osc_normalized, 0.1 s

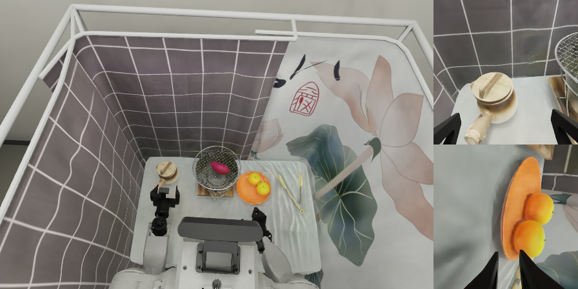R 401 -205 53, 86 9 -49, 49 4 87, 21. L 444 256 224, 95 3 -32, 0 -100 -10, 89. Camera 46 9 1389, 49 1 -87, 5 -100 2

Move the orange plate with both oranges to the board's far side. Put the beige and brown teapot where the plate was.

[0.002, 0.002, 0.002, 0.000, 0.000, 0.000, 0.52, 0.008, 0.045, -0.025, 0.123, -0.017, -0.012, -0.98]
